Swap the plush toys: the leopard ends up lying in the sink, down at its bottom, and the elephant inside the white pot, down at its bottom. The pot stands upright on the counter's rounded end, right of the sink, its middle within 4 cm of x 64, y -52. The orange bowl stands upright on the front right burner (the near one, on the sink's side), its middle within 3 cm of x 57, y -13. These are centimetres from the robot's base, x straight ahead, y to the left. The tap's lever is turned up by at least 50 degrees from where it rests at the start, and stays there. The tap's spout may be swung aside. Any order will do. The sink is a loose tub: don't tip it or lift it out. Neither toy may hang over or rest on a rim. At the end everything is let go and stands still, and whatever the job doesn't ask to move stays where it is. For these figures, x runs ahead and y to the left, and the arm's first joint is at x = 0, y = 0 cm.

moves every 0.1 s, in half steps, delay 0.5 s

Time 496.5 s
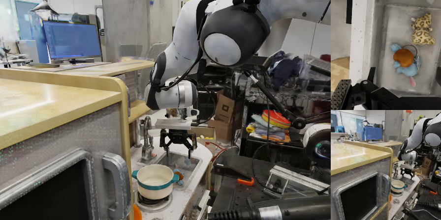C518 R515621455504599486405508532088e538493366

R500496498
R503498497
R503498497
R501498496
R501498496
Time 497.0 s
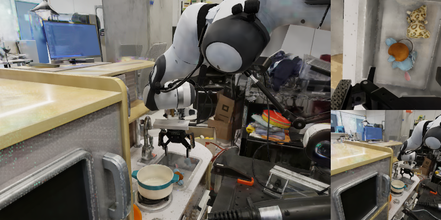C518 R512621458503599488405507531088e538495367

R501498496
R501498496
R501498496
R501498496
R501496496
R499496498
R499496498
R497496497
R499496498
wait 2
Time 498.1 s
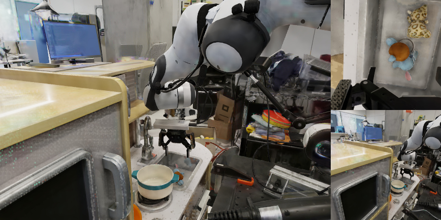C518 R513622458504599488405507531088e538495367

hold
hold
R497502503
R497502503
R493526502
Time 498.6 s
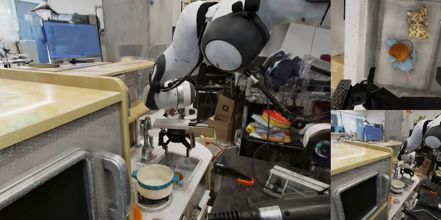C518 R512621457503599488405507532088e538495367

R489548502
R488568499
R490584500
R493588502
R495584505
R494564509
R493554511e527546523
R491546510e529538525
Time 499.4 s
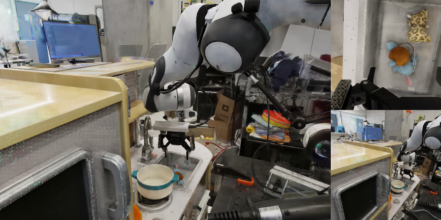C518 R512624456503599487405507531088e538496367

R492540508
R497532512
R499530512
R500532510
R500534508
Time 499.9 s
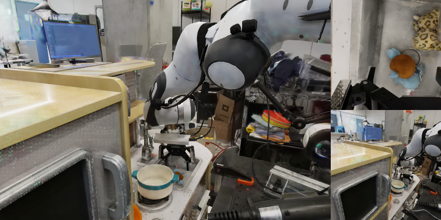C518 R512636454503599488405507530088e539504367

R500532508
R500530510
R500530510e526528521
R499526512e526524521
R499522512
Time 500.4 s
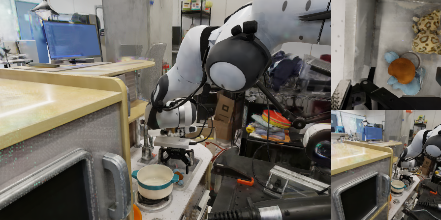C518 R512638453502599487405505531088e541505369

R499514514
R501510515
R499510512
R498510510
R498510510
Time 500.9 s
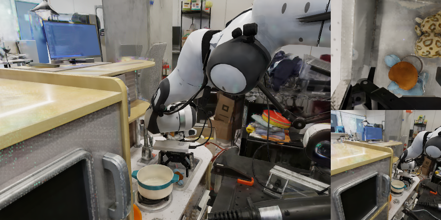C518 R512641453503599488405506530088e541507370

R498510508
R499508504
R500506502
hold
hold
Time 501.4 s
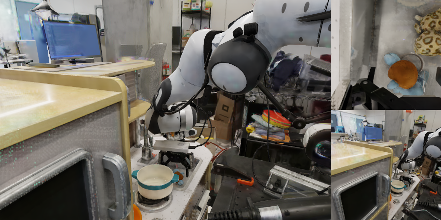C518 R512642454503599488405506531088e543508371

R500496498
R502496499
R503496497
R503496497
R503496497
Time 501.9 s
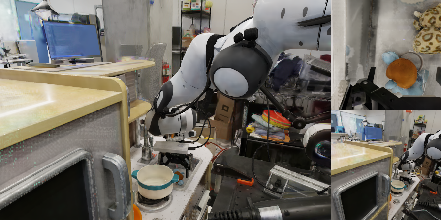C518 R512643455503599489405506531088e544510372

R503496497
R503496497
R503496497
R503496497
R503496497
R503496497
R502496499
R502496499
R500496498
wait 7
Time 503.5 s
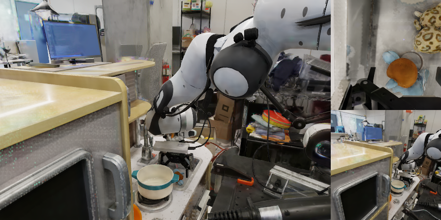C518 R512643455503599488405507532088e544510372

hold
hold
R500500502500500500460
R500500502500500500460
R500500502500500500460
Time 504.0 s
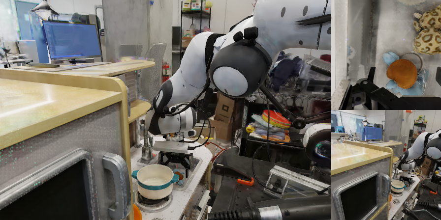C518 R512643454503599488405507531088e544509371

R500500502500500500460
R500500502500500500460
R500502502500500500460
R500502500500500500463
R500502500500500500465
R500502500500500500466
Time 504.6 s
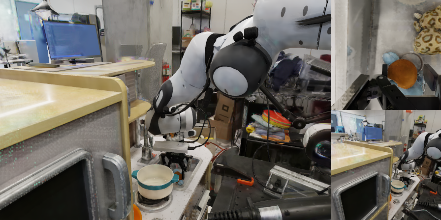C518 R512643454503599488405507531052e544509371

R500502500500500500466
hold
hold
hold
hold
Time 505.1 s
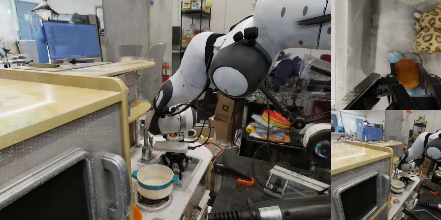C518 R512643454503599488405507531035e543508371

R500470500
R500440500
R501394502500488502490
R503356497500476502490
R506338493499462504490
R510336486499454504490
R513342480501448504490
R515352479501446504490
R511368470501446504490
R505382462503446505490
R492422438503448505490
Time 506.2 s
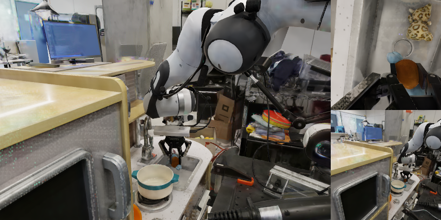C518 R511624458503600491402505520035e541495370

R480456419505452503490
R478484419505460503490
R473504413507464504490
R471512415507464504490
R471514415507464504490
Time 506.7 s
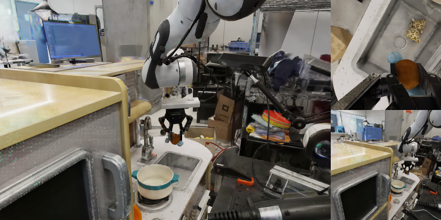C518 R511598456503600492401502487034e539473364

R479506435505474503490
R476502437507474506490
R473500434507472506490
R470502429506470508490
R476500439505474505490
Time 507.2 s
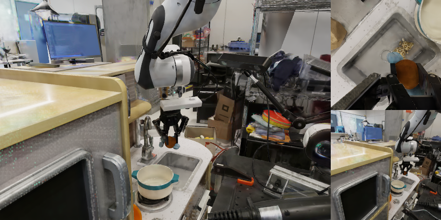C518 R505598439503600494408501461034e537463354

R478498445505476505490
R482496455505478505490
R482496463505482505490
R485494468505484505490e499482477
R488494474505486505490
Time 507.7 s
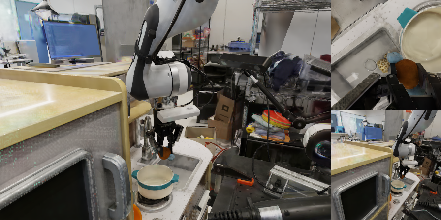C518 R499601426503600496415500447034e535460348

R488492481507488506490
R489492485507490506490
R489492487504492507490
R489492487504492507490
R487492487504492507490
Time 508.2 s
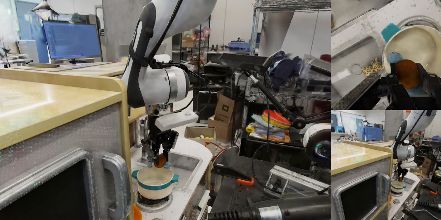C518 R496602418503600496420500439034e534458344

R488492489504494507490
R489490493504496507490
R492490498504498507490
R494488501502498507490
R493488502502498507490
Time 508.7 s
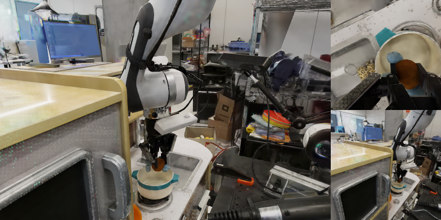C518 R495603414503600498424501435034e533458342

R494490501502500507490
R494492499
R499496498
hold
hold
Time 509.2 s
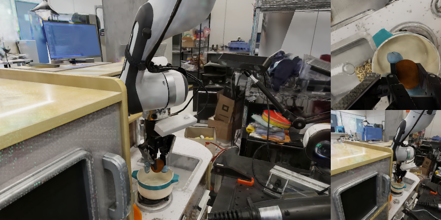C518 R495603414503600499425501433034e533457341

R500504502
R500504502
R499504504
R499502504
R499502504
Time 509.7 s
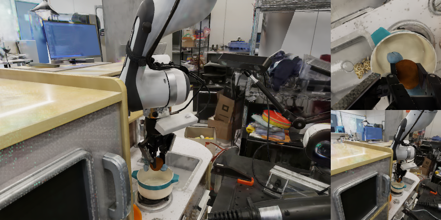C518 R494601413500600499425500434034e534456341

R499502504
R499502504
R499502504
R498502501
R498502501
R498502501
R498502501
R498502501
R498502501
R498502501
R500502502
R500502502
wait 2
R501522502
R502542500
R501556502
R501562502
R501548504
R499540506
R495532505
R495524503
R495522503
R496520501
